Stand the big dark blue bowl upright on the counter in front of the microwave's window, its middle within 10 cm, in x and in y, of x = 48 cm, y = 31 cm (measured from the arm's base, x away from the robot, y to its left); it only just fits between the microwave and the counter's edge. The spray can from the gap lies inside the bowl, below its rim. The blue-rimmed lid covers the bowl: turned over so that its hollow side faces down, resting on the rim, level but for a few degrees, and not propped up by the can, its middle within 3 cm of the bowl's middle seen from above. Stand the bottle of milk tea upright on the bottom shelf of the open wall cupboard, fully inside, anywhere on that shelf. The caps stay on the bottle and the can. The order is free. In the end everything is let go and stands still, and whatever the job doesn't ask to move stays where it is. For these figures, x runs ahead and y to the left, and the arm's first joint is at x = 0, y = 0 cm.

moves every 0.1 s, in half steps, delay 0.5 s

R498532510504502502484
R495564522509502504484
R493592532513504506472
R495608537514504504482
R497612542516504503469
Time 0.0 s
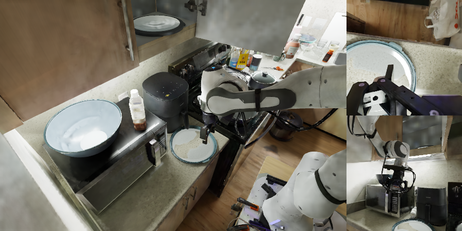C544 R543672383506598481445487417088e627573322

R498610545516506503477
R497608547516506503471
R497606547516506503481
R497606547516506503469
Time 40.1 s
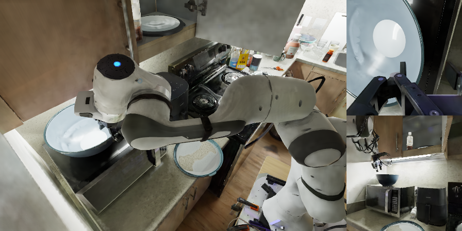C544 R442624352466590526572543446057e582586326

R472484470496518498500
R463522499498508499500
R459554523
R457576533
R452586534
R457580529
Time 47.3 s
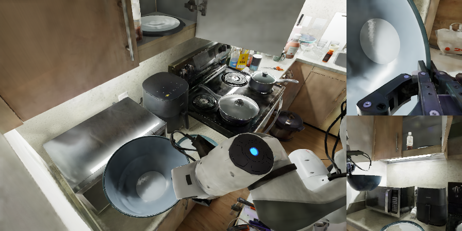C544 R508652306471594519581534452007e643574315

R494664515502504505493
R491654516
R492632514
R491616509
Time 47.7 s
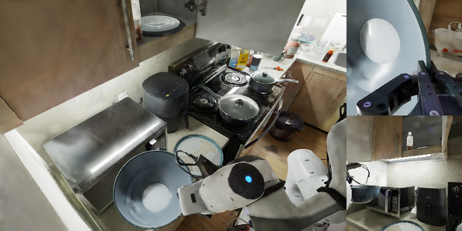C544 R510673306471594519580535452007e639574315

R496588505
R498566499
R500540496
R500520496
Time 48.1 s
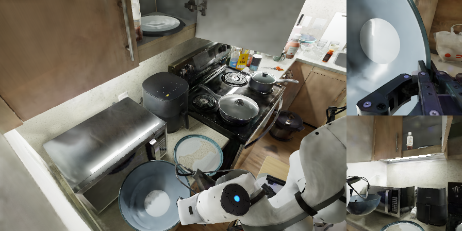C544 R509697308470593521580536452007e624573314

R500508496
R502504496
R503504497
R503506497
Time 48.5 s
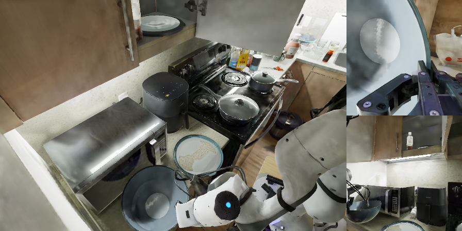C544 R508707309471593520580536451007e615573315

R504506500
R506506501
R508506501
R506504501
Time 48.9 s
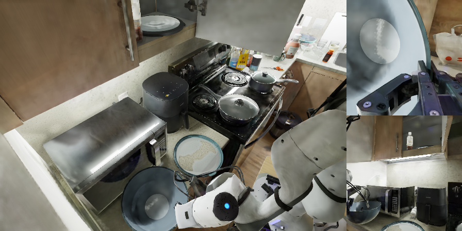C544 R508707308470593520579536451007e613574316

R504500500
hold
hold
hold
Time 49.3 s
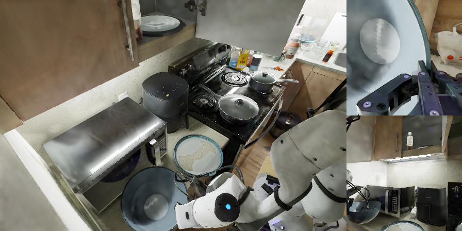C544 R508708308469593520579537450007e613574316

R502498501500500500540
R502498501500500500540
R502498501501500498539
R505502502501500498529
R506504501501500498520
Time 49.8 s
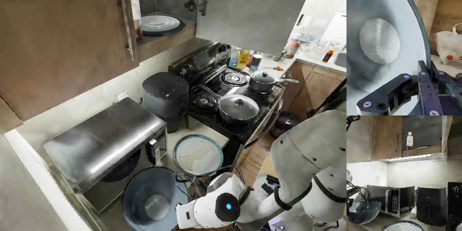C544 R508708308469593520579537450007e613574316

R506506501502500496512
R506506501
R506504501
R504504502
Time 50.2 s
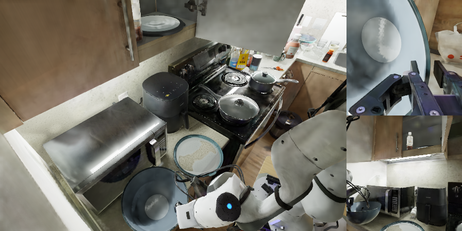C544 R508707308468593520578538451037e614574316

hold
hold
hold
hold
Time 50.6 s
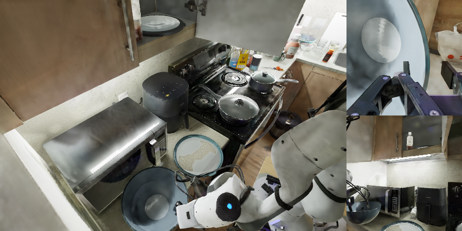C544 R508707308469593520579537451049e614574315

R499500497
hold
hold
hold
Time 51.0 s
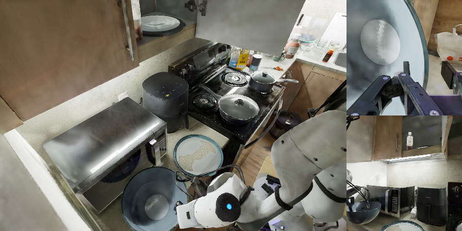C544 R509708309469593521579537451049e614574315

hold
R508466492
R520432485
R525408498498506504500
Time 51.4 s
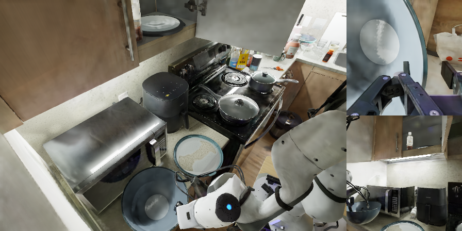C544 R509708308470593520579537451049e614574315

R529394517499512506500
R529414578495534511500
R525438631492552514500
R520462668486566516494
R516476686484574517494
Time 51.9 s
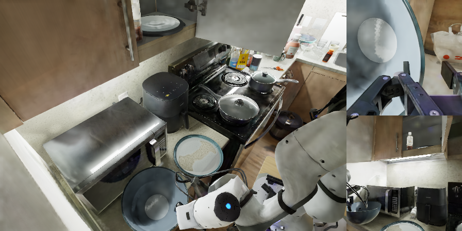C544 R510703306472594519579534449049e619573314

R511480688482580516494
R508480685481580518500
R503480681481580518500
R498476678482580521500
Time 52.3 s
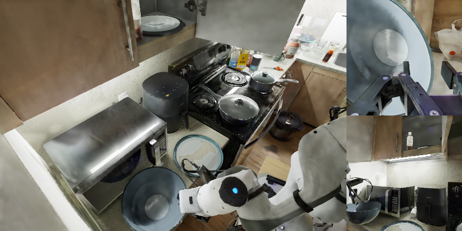C544 R512691323472594521562535430045e631573313

R491480678483580519495
R489488679481580518495
R484506679480578515495
R484522679481576513500
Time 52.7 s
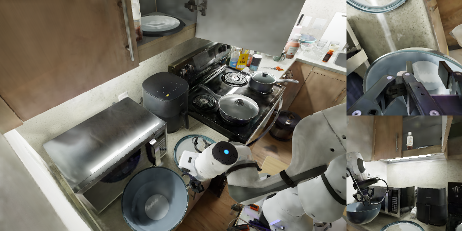C544 R514688350475594523528530409041e632573314

R482544678479572513500
R481560675479570513500
R481578675481566513500
R481590675482564512500
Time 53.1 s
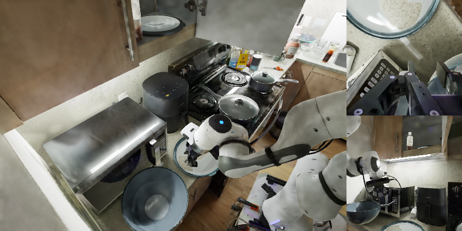C544 R515685375476594524489522403035e626573319

R471592664488556517500
R460590655493548521500
R438578630508534532500
R425568611518524539500
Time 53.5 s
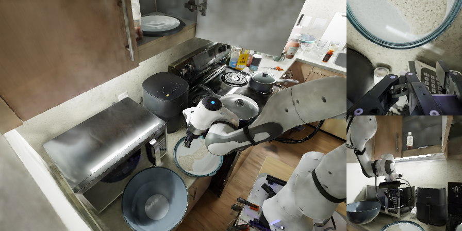C544 R516690396479595521460511409034e616574327

R409556587532512547500
R400548572538502552500
R396544563536498547500
R398544562531498540500
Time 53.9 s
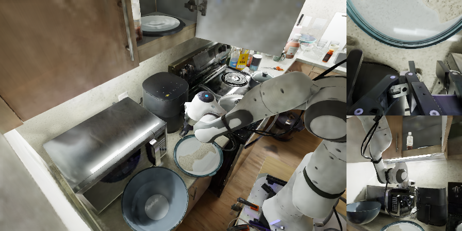C544 R512702417475594522439502421034e602579340

R403540566522498525500
R404534569513500515500
R415524563509500510500
R427516555508500508500
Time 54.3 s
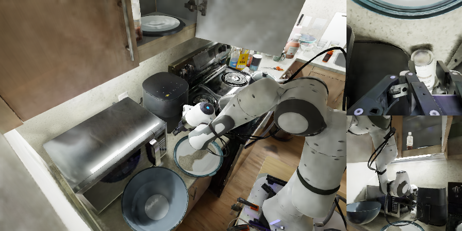C544 R499708426455581537436500423034e591587350

R454512541505500504500
R474508530
R488506521
R495502515
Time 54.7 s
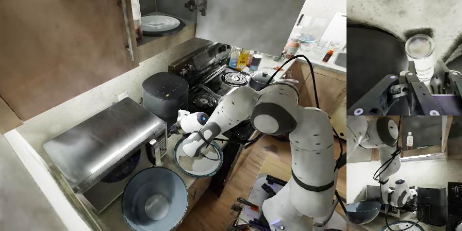C544 R486714433448574542437499422034e582597358

R499502513
R501504512
R501504512
R500504509
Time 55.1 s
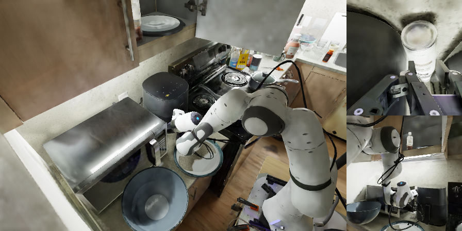C544 R480715436446573543437499422034e578602360

R500502504
hold
hold
hold
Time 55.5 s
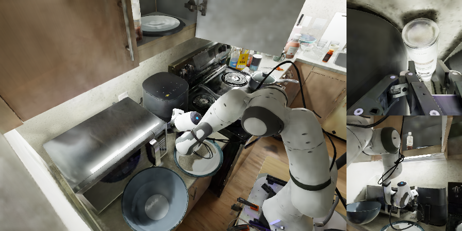C544 R480715437446572543437499422034e578602360

hold
R499504502
R497512503
R496520505
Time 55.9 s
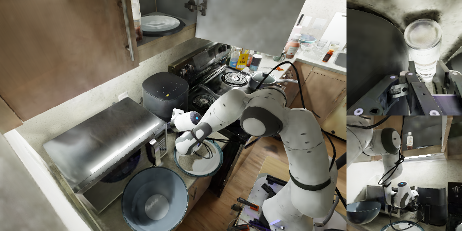C544 R480716438446572543437500422034e577603361

R495524507
R495528507
R495530507
R497534507
R498542505
R500542504
R502542505
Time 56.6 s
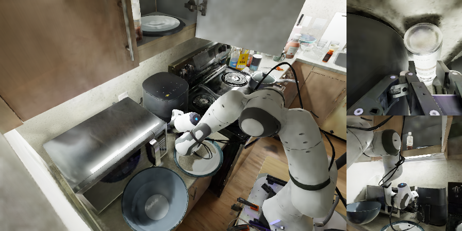C544 R480719438447573543437500422034e576604361

R516542494
R528542486496502494500
R540542478494502493500
R552542471493502490500
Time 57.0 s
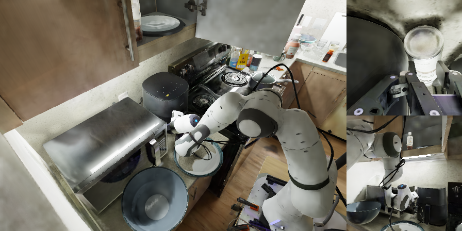C544 R479719438445571544437500422034e575606362

R563542462491500490500
R573542454490500489500
R581542446489500486500
R585542441487500485500
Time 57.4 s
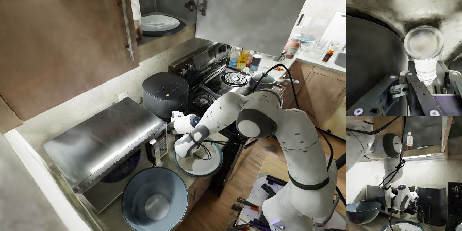C544 R479719438445570545437500422034e575606362

R586542440487500485500
R587542438485500485500
R587542438485500485500
R587542438485500485500
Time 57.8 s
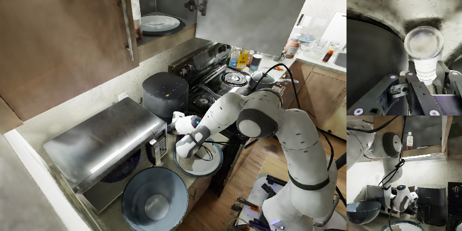C544 R481719437445570545437500423034e576605361

R585542437485500485500
R586542435485500485500
R586542435485500485500
R586542435485500485500
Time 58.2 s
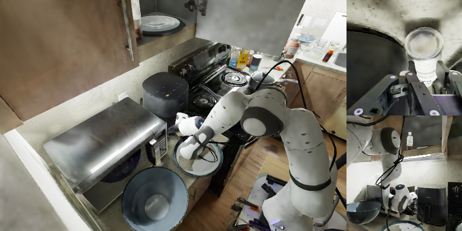C544 R487719433447572544437501423034e578601360

R573542443484500486500
R562542449486500487500
R542522464488498488500
R525502474487498490500
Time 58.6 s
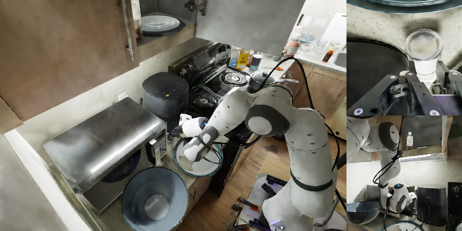C544 R494719429449574543436501423034e581598358

R513488481486496487508
R502476490486494487508
R488478497482488481534
R477484503480482476528
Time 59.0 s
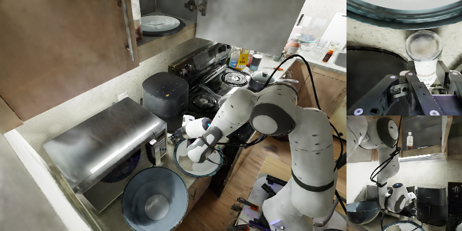C544 R497719427450575542436501423034e582595356

R483488503484484482525
R492490503491490490515
R503494497496494494506
R507500490497496497500
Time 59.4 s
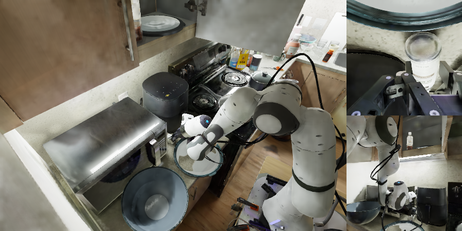C544 R496719427455582535438500421050e585594356

R507500488
R507500490
R508498492
R509498495
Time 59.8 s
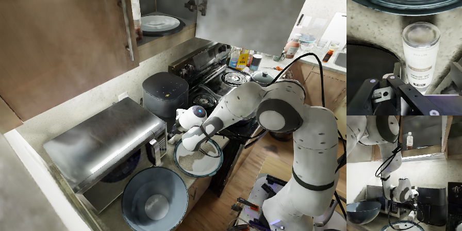C544 R493717428458586530441500419070e587593357

R507496494
R505496493
R505496493
R505496493
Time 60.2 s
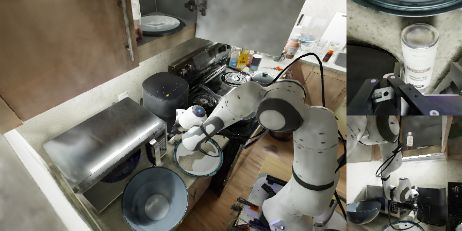C544 R494718428459586529443500418070e587593358

R504496495
R503496497
hold
hold
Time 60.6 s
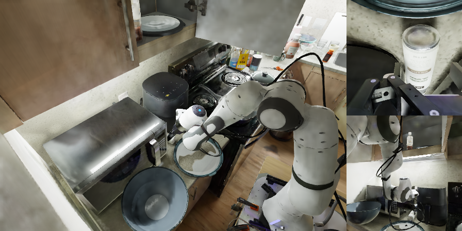C544 R494718427459586528443500418070e588593358

hold
hold
hold
R489522510500490500500
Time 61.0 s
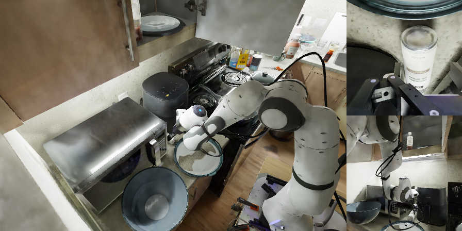C544 R494717427459586529443500418070e588592357

R481540518501480498500
R473560527500482500500
R462574536502488501500
R456574535502492501500
R451568531503494503500
R458548525503494503500
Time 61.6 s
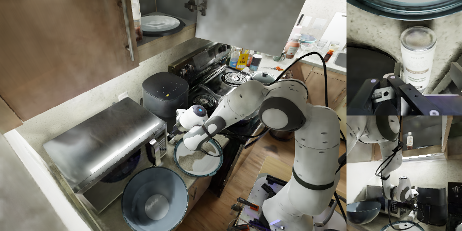C544 R494719426458587526446500416070e588594360

R464530521505496504500
R470518518505496504500
R474510515507496505500
R476510514505496502500
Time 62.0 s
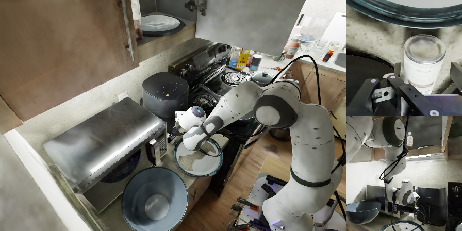C544 R492727429459588524448499415070e587598364

R477510512505496502500
R482512512505498502500
R489510510
R497508507
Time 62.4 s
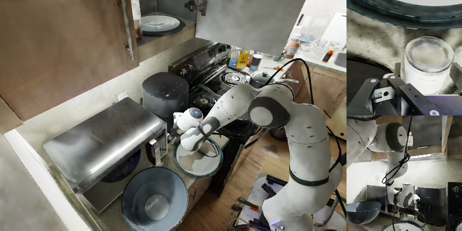C544 R491729430458588524448499414070e585601366

R500502504
hold
R502494501500500500460
R503496499498500499460
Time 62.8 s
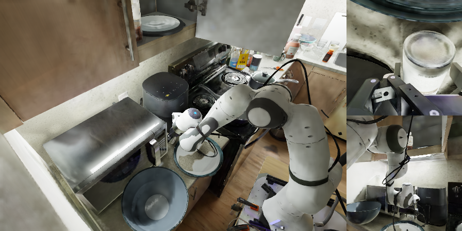C544 R488730431457587525450500414070e584602367

R503496497498500499460
R504498495498500499460
R502498495498500499460
R502498495498500499460
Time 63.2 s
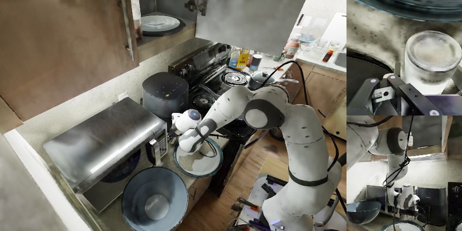C544 R488730432457586526450501413067e583603367

R502498495498500499460
R502498495
R502498495
R502498495
